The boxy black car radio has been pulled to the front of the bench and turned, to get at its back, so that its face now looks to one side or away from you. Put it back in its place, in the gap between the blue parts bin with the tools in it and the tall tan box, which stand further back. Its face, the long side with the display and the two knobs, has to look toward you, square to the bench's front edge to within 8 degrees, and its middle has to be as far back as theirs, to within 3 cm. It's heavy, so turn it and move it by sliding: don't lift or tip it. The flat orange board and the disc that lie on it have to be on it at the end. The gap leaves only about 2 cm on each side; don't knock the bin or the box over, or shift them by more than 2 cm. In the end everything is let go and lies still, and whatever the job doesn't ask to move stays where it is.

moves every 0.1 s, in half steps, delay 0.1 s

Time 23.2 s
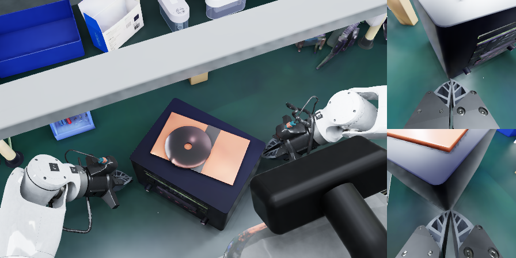C561 R549722352435576497496500600000e644622324 L461725337554577533553500415000e435659238

R504510486500504500500 L495498522500496500500
R488510488 L506500526
R481512483 L511500531503496499500
R480512485 L510500532
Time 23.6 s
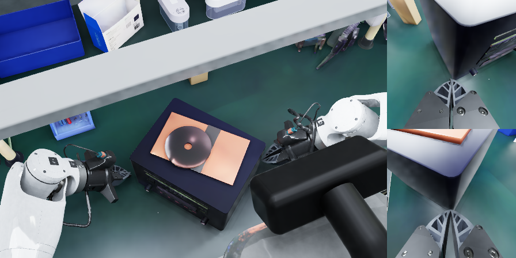C561 R548723349435576499498500600000e644622323 L461725341553577534554499416000e436660242

R480512485500502500500 L510500532
R484510487 L509500530500498500500
R483502495 L510494513
R481494503 L513490499
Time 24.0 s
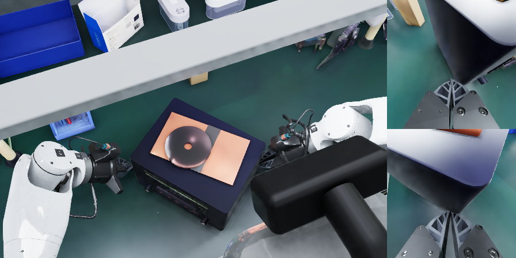C561 R546726347436577500500500600000e643624325 L463726347553577535556499417000e437662245

R500500500500500500500 L500500500
R500500500 L500500500
R503506499
R505506498 L504496502
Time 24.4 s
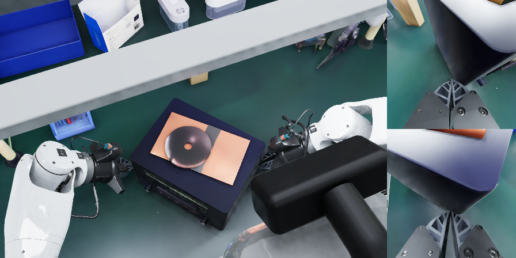C561 R545725346436577499500501600000e643624325 L464725346553577535556499417000e438662245

R507504499
R506504502
R506504502
R506504502
R506502502
R504502502
R504502502
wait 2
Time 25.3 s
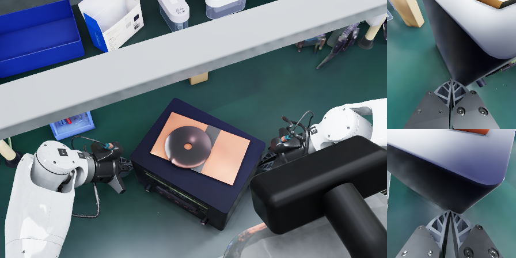C561 R546726346436576499499500600000e643624325 L464725346553577535556500417000e438662245

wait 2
R503496499 L492492503
R506492496 L484484508
R507488494 L477478514
R502492496 L485484511
R499492502 L493488506
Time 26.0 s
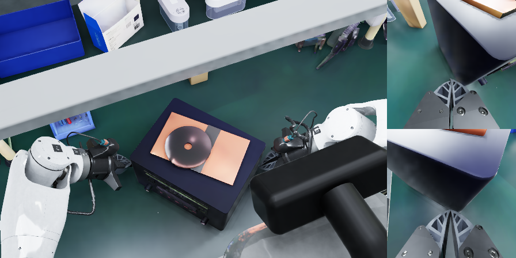C561 R547725346436577500500500600000e644623324 L462723348553577535556499417000e437661246

R498488504 L498490499
R492494508 L506496496
R482502512 L514504493
R480496511 L517500490
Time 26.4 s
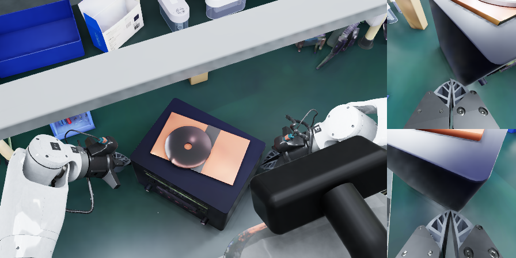C561 R547724346436577499500501600000e644623324 L462722348553577536556500417000e436661246

R483484510 L515488489
R484478508 L512482492
R482476508 L509484493
R478474510 L509486493
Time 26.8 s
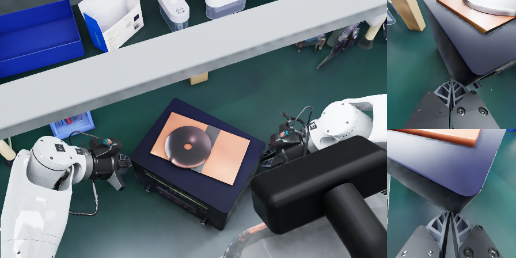C561 R546724347437578499500501600000e643623325 L465720346553577535556499417000e436661244

R476474512 L509488493
R473470517504496506500 L505488489
R472466521504494506500 L500488485
R468462526504494506500 L500486480
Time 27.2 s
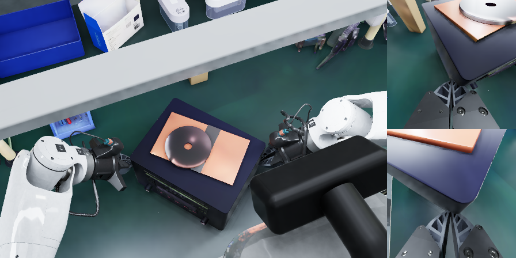C561 R546723347439579497499503600000e643623325 L465717345552577536557500418000e436660242

R464460530505494509500 L500486478
R460456533507494509500 L504484476
R459454535507494509500 L506482474
R458452532507494509500 L509482473
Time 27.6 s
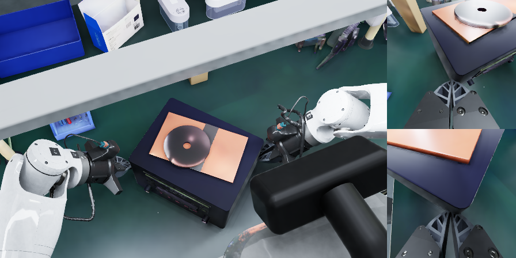C561 R545721350440580495497504600000e642623326 L463714342551578537557501418000e434658239

R500500500500500500500 L500500500500500500500
R500500500500500500500 L500500500
R498500495
R490490502 L501496498
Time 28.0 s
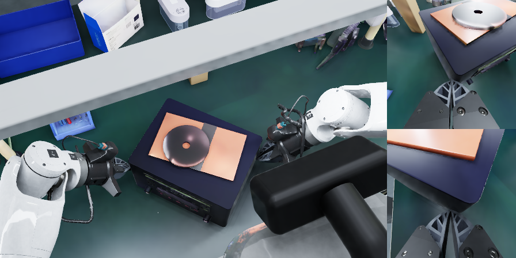C561 R545720350440580494496504600000e642623327 L463713341551578537558501418000e434657238

R496496500
R497496503
R497496501502500505500 L492500503
R501496498505502509500 L481500509499502497500
R508500497508502508500 L472498514
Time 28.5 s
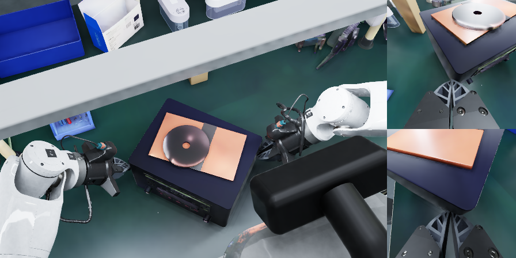C561 R544719350438578495496503600000e642623326 L462713341552577536557500418000e434657238

R505500493504500506500 L482498512
R502506494 L496510509
R499512497 L505522509
R501516498 L505528509
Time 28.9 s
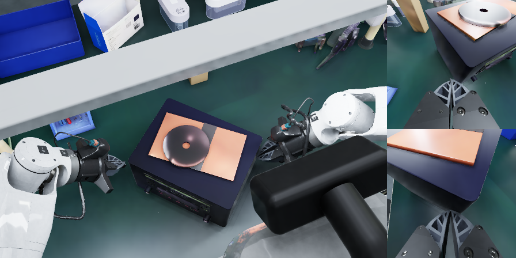C561 R545720350435576498496500600000e643622325 L459714343552577536557500418000e434657240

R501514498 L505526509
R501514498 L505528509
R498516499 L507528509
R498516499 L506528511
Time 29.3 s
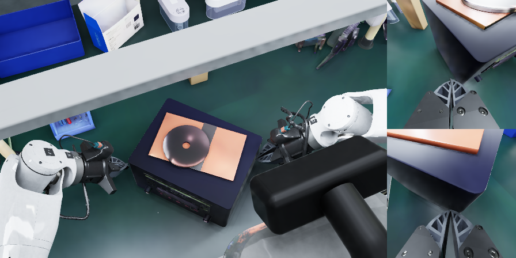C561 R545723350435576498496500600000e642623326 L460720344552577536557500418000e435659242

R498514499 L504526510
R492512503 L510518502
R484512506 L518512494
R482500506 L521500491
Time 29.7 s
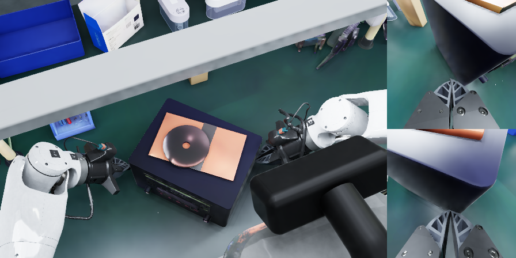C561 R544725351436577497496500600000e641624327 L461724345552577536557500418000e437661244

R482486506 L518490492
R480478507 L513484495
R477474508 L509484495
R474472511502500505500 L509486493
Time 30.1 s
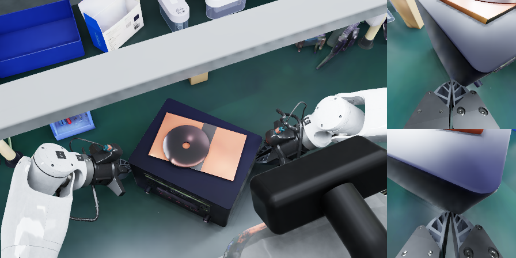C561 R544726351438578497497502600000e640625328 L464722344552577536557500418000e437661242

R471470512503500508500 L509488493
R467464517505496509500 L506486490
R466460520505494509500 L506484485
R461454525505494509500 L507482479
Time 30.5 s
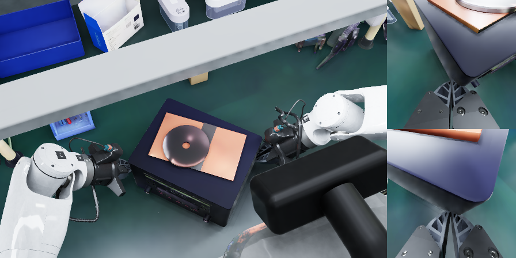C561 R544724351439579496496503600000e640625329 L464720343551578537558501418000e436660240

R460452529504494510500 L507480477
R457450530506494511500 L508478475
R458450528506494511500 L510478476500504496500
R461458521506494511500 L511484483500504496500
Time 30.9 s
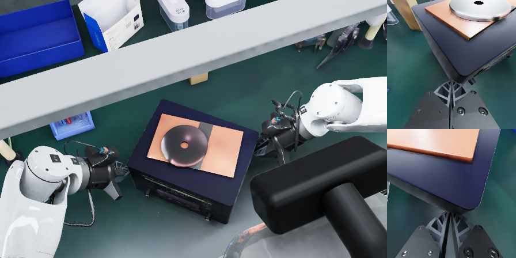C561 R542721354439579494494503600000e639624330 L463716340551578537558501419000e435658236

R461456521504494510500 L513484484
R458454522505492509500 L513478479
R461458521506494511500 L514482482
R462458519506494511500 L516482483500504496500
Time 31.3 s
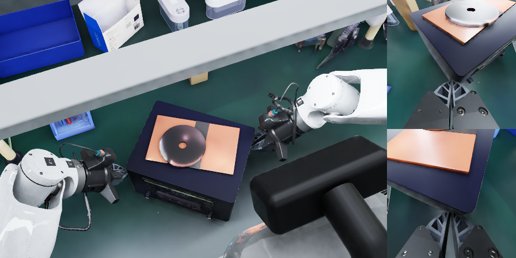C561 R540717356439579492491503600000e638623331 L462714337551578537558501419000e433655233

R460454518504492510500 L515478480
R460458518504494510500 L515482485500504496500
R460458518504494510500 L515482485
R500500500500500500500 L500500500500500500500
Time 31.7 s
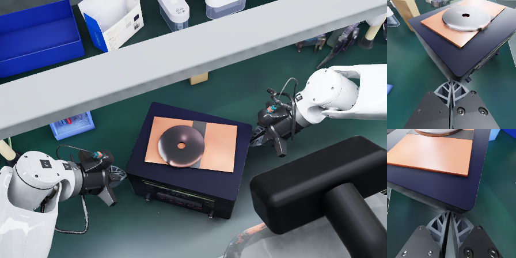C561 R539715358440579491489503599000e638623332 L462711335551578537558501419000e433654231

R500500500500500500500 L500500500
hold
R494494500
R497498501
